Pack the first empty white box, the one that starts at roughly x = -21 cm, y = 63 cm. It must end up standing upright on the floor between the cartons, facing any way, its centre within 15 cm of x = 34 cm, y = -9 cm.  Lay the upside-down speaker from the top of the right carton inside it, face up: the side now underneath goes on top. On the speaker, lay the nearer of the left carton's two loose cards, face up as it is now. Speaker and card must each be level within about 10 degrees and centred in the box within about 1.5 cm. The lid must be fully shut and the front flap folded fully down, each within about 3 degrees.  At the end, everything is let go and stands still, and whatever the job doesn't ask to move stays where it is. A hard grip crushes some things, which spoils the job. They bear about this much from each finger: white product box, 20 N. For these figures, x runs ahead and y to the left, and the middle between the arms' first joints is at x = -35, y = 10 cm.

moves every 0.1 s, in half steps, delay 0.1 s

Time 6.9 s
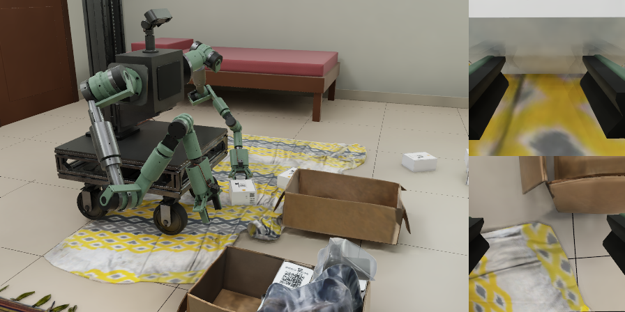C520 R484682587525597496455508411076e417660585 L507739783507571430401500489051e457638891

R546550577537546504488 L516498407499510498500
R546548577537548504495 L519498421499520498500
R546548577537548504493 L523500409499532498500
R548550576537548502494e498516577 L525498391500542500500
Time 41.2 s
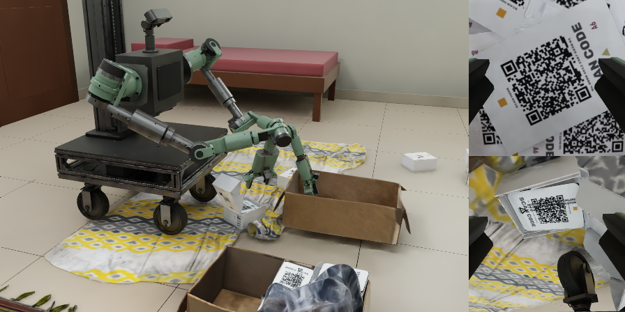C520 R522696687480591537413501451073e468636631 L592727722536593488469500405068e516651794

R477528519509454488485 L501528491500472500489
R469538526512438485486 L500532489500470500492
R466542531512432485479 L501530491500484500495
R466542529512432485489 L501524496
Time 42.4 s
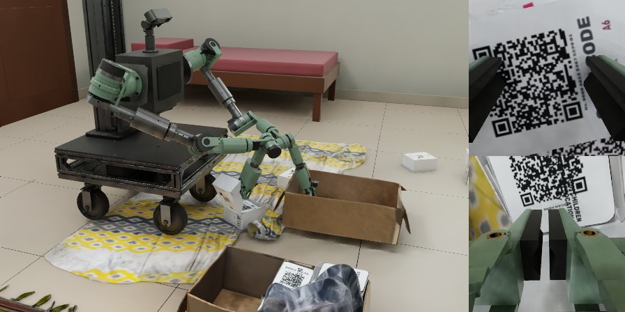C520 R502722703466592521541534415002e466637646 L591735720536593489469501405055e516650792

R493532509503482497500 L494502502500524500500e513500531
R499530503 L497502503500520500500e514496527
R501524502 L500486506502510499500
R503520503 L500470506502500499500
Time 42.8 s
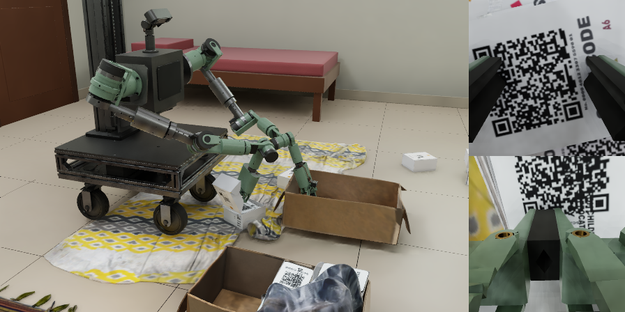C520 R501728705466592519551535421000e465636649 L590735720534593484454502411055e518650798

R504520501 L511474524506484498512
R503520501 L520484544511472496512
R504510501 L517486541511476496517
R504506501 L511490532509480497511
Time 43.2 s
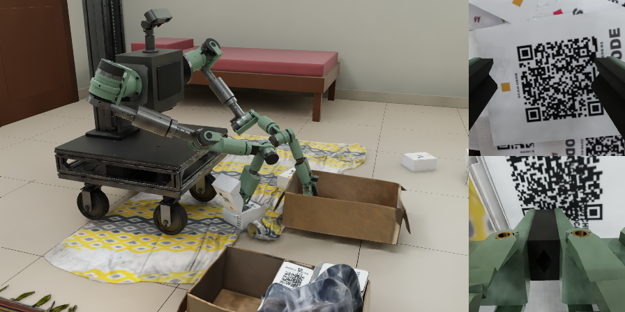C520 R501730705465592519551535422000e466634651 L593730728538592495467508406068e519649797

R503506501 L508496516506490498507
R502506499
R504484499499502498514
R504462501499502498505
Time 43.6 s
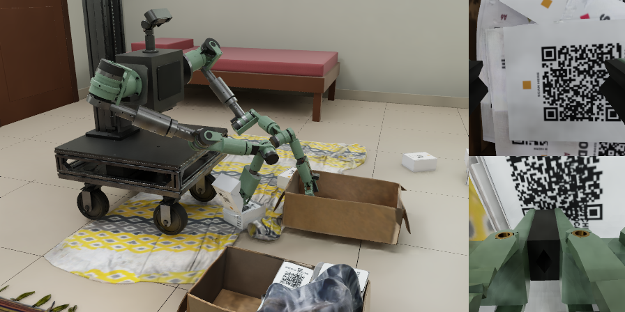C520 R501730705466592519551535421000e466634651 L594729730539592499472511404074e520648796

R507456491497518503508
R516456484494534508500
R524458477491550512515
R530458472488564515515
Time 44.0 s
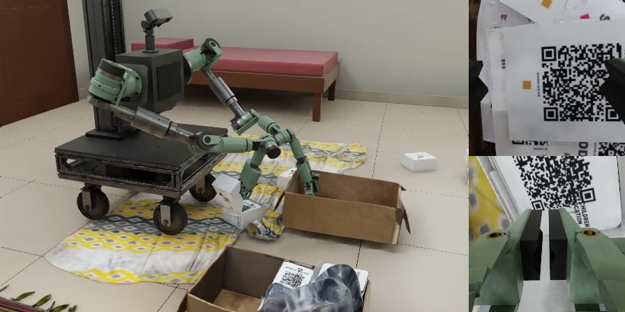C520 R504720703467591523528533410009e466636646 L594729730539592499472511404074e520648796

R534456469487568517524
R533456467487570517517
R535454468486570515524
R535456468486568515516
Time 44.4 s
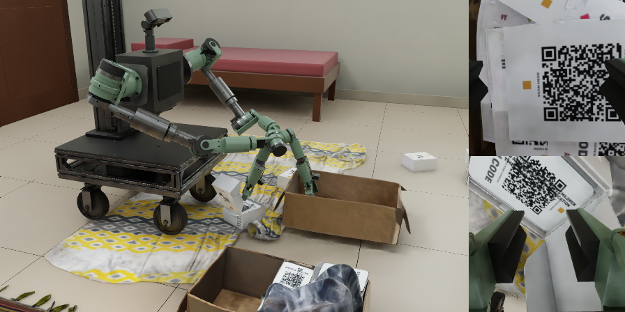C520 R512710697470590531473523407036e468635639 L594729730539592499472511405074e520648796

R535454468487570517523
R534456469487570517516
R532458472488564515522
R530460470488562513515
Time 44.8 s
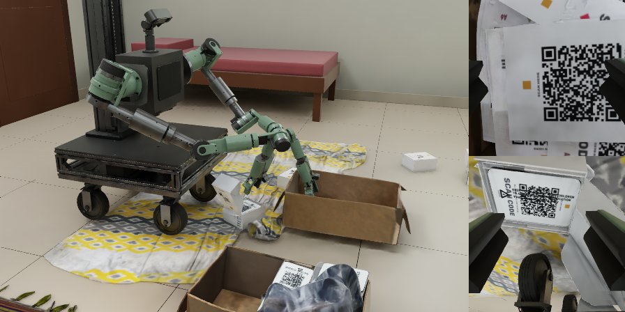C520 R518702692475590536431509428058e468636634 L594729730539592499472511405074e520648796

R522472479491544510515
R514482486496528506509
R506490494499514503505
hold
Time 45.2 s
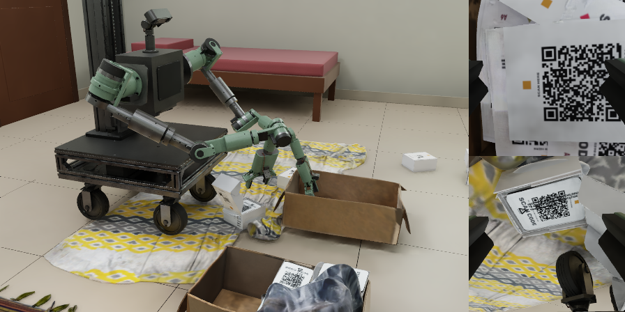C520 R522696688480591538412501452073e468636631 L594729730539592499472511405074e520648795

hold
hold
L503518501500498500500
L505534502500496500500
L504532501
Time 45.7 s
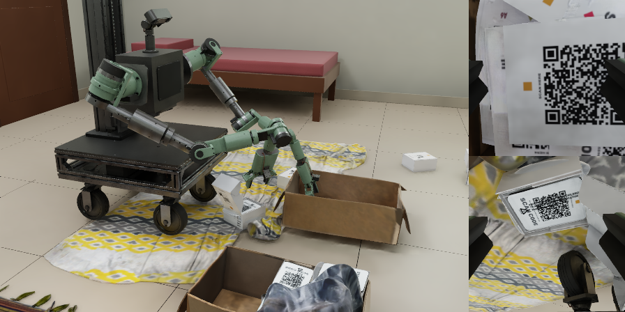C520 R522696688481591538412501453073e468636631 L595732730539592500473511404074e519648795

L502526499
L494514489
L484504480
L484500474
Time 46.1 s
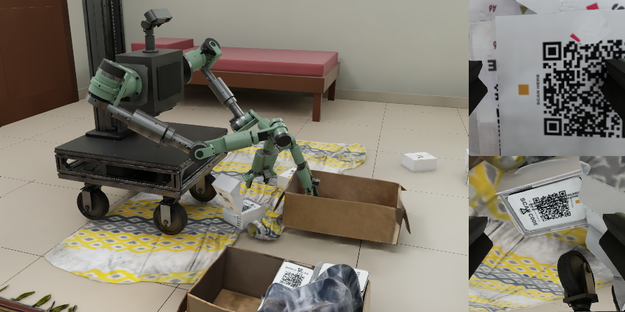C520 R522696688481591538412501453073e468636631 L594736728539592500474511404074e518648791

L487500470
L489500470
L490500472
L493500479
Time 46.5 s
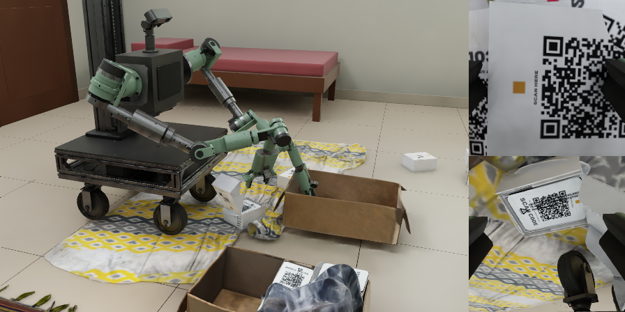C520 R522696688481591538412501453073e468636631 L592736723539592501474512404074e517647787

L494504483e506488487
L494506483e509488488
L497504486
L497502492
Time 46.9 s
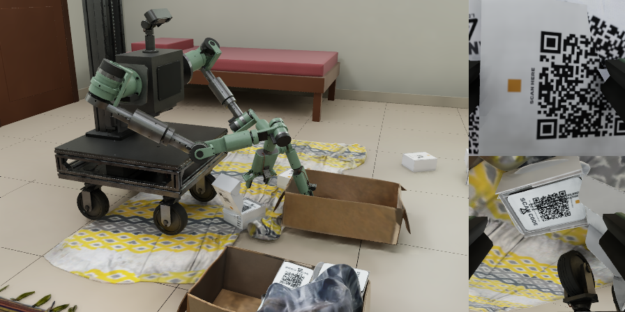C520 R522696688481591538412501453073e468636631 L590738719539592500474512404074e517645784

L499500498
hold
hold
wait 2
L494492496492504503487
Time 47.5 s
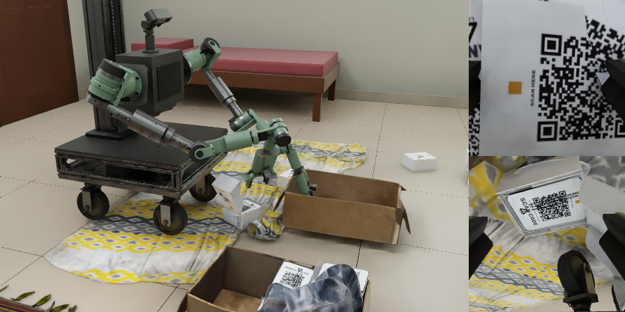C520 R522696688481591538412501453073e468636631 L590738719539592500474512404074e518646785

L486486490487512505487
L488488491487508505476
L490490491488500502487
L494494494494500502479
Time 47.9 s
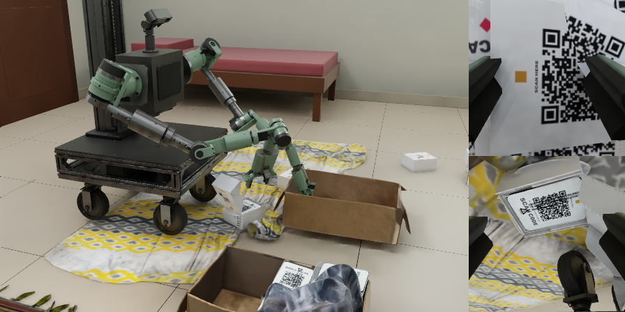C520 R522696688481591538412501453073e468636631 L587735716536593491469503405050e518648790

L494496494496500501487
L495492493498500501490
L497488492e511492500
L499480490
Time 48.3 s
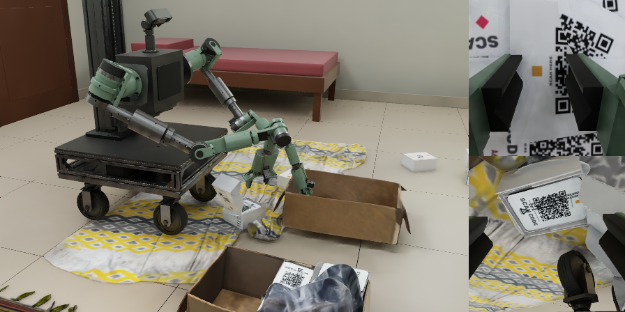C520 R522696688481591538412501453073e468636631 L586733714535593488469500405030e518648792

L499472490496500501500
L495466485489500504500
L493462481484500503500
L492462477477500506495
